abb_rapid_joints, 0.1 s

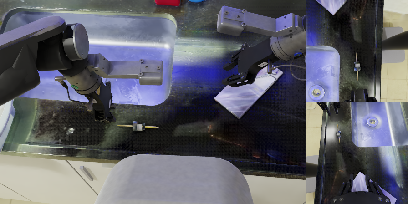R joints 112 57 -106 -100 61 39 55, 419 -100 143, 7 57 -82, 99 -15 -2, 29. L joints -134 51 130 -115 -51 45 -61, 351 164 98, 0 -14 -99, -100 1 0, 23. Camera -3 7 858, 44 7 -89, 2 -100 -7
T_ROB_R: MoveAbsJ [111.6,57.0,-106.1,-100.3,60.6,39.5,55.2], vmax, fine, tool0;
T_ROB_R: g_MoveTo 29.2;
T_ROB_L: MoveAbsJ [-134.4,50.7,130.4,-114.7,-50.7,45.3,-61.2], vmax, fine, tool0;
T_ROB_L: g_MoveTo 23.1;

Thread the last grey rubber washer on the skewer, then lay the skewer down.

Stop;
